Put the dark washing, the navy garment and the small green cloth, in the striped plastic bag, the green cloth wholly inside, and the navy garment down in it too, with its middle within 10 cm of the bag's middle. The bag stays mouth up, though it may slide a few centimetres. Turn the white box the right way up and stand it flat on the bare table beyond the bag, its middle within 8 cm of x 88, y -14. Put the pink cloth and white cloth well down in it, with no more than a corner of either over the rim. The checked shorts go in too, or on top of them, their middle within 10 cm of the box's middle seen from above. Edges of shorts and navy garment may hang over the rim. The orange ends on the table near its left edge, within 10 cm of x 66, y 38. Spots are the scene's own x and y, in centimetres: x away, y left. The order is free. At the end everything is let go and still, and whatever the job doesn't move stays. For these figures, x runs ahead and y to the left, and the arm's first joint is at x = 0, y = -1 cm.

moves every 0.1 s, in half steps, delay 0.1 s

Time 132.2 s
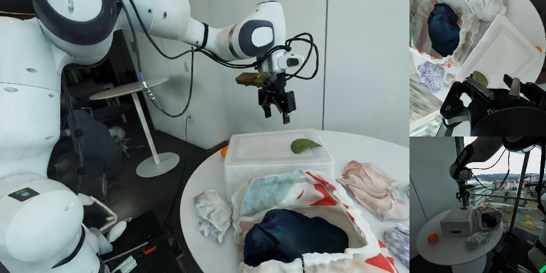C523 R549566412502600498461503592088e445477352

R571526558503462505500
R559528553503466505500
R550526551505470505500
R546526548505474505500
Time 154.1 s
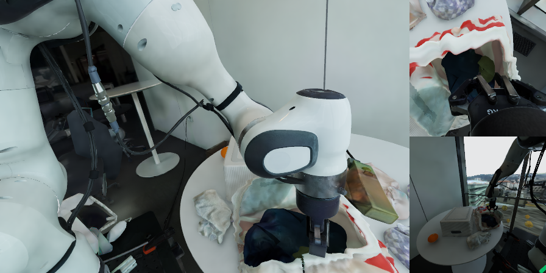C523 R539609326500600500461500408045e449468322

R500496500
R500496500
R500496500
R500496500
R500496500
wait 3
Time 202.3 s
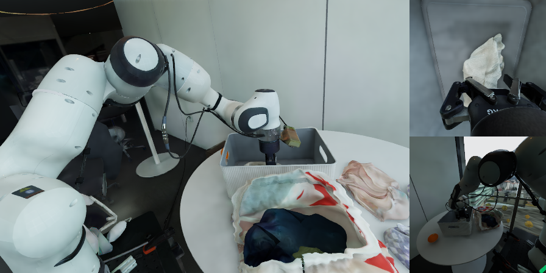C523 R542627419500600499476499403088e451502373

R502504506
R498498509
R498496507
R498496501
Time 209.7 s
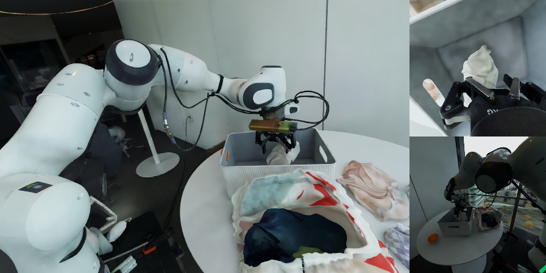C523 R549609427499600499422499563088e448505377

R501496504501612496500e481508513
R503494503501614496500e483506513
R501494504501614496500
R502492501501614496500
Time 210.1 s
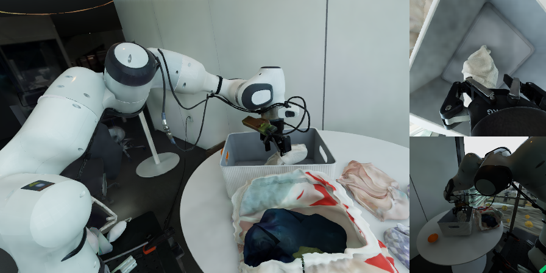C523 R549610427498600499470501595088e446507378

R501492502501612496500
R501494502501612496500
R501494502501614496500
R500494500499608498500
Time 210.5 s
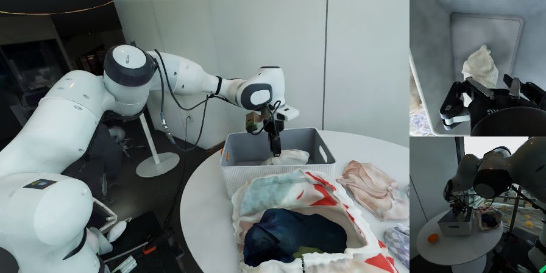C523 R549610428499600499527501596088e445508380

R500492500499600498500
R502490501501584498500
R503488505501572496500e487504507
R503488505501548496500
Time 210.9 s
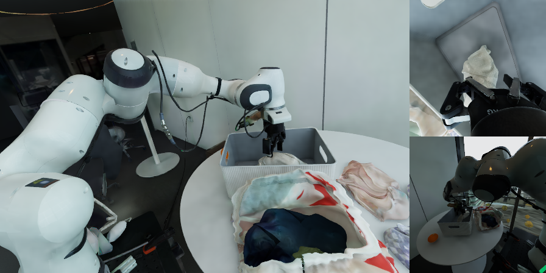C523 R549610427498600499570502572088e443510381

R502488506501526498500
R501488504501512498500
R503488503501506498500
R503488503
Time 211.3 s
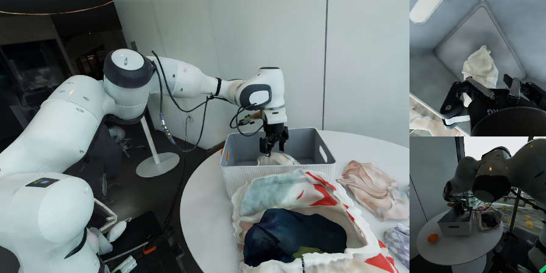C523 R549610427498600499579502561088e443510382

R501488504
R501490504
R499492504
R499496502
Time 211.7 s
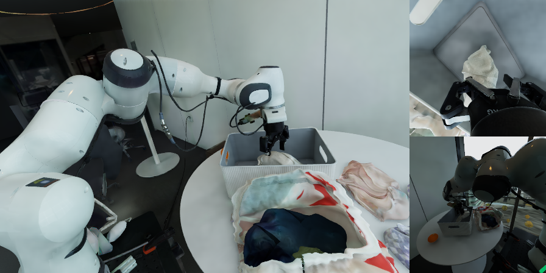C523 R549609427499600499580501560088e443510382

hold
R499502496
R499504496
R499504496
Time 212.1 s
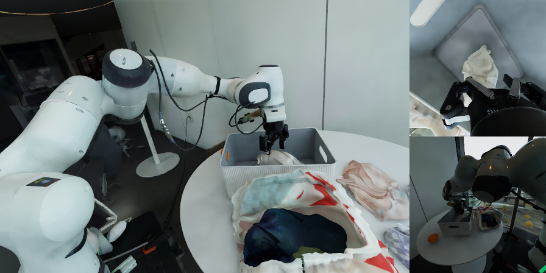C523 R549608428500600500580501560088e442510382

hold
hold
hold
hold
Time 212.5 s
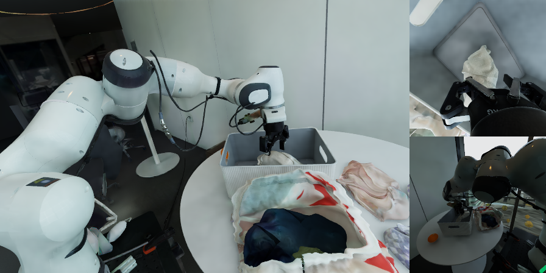C523 R549609427499600499580501559088e442511382

hold
R520498505507508486500
R539498508514518474500
R557500512519526462500
R563502511520530458500
R564506508519532456500
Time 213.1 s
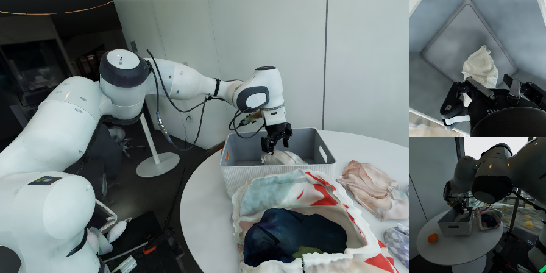C523 R555608429511599506584487553088e440511383

R568508507519532456500
R566518506519534454500
R562524507519534454500
R551538505518526452500
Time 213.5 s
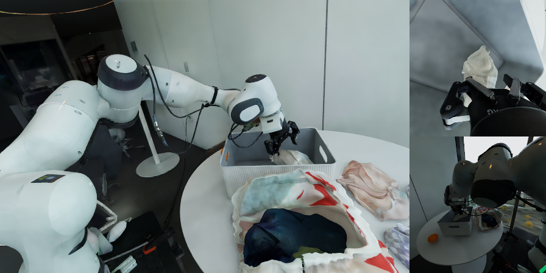C523 R564609431534593513586464536088e436514386

R541548506518518450500
R528554503517512452500
R518552499512504458500
R514544498507500463500
